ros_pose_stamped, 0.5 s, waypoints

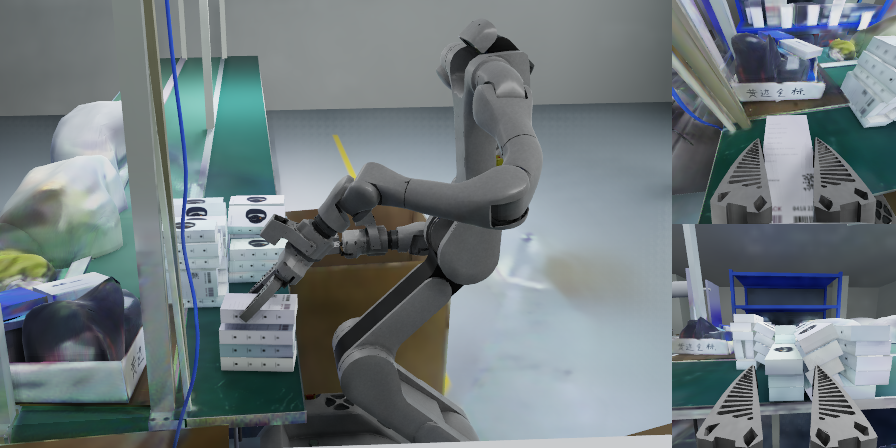R 418 -180 94, 100 -4 -4, -4 -100 -1, 100. L 565 288 143, 66 -9 -75, -14 -99 0, 92. Camera 540 1843 896, -10 -93 -34, -99 11 0
right_pose: {position: {x: 0.4177, y: -0.1804, z: 0.0938}, orientation: {x: 0.721, y: -0.018, z: 0.693, w: 0.011}}
right_gripper: {position: 0.0999}
left_pose: {position: {x: 0.5648, y: 0.2884, z: 0.1426}, orientation: {x: 0.933, y: -0.064, z: 0.354, w: 0.026}}
left_gripper: {position: 0.0922}

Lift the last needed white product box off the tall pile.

right_pose: {position: {x: 0.4188, y: -0.1793, z: 0.0959}, orientation: {x: 0.719, y: -0.017, z: 0.695, w: 0.012}}
right_gripper: {position: 0.1009}
left_pose: {position: {x: 0.5667, y: 0.2897, z: 0.1433}, orientation: {x: 0.932, y: -0.062, z: 0.356, w: 0.026}}
left_gripper: {position: 0.0519}
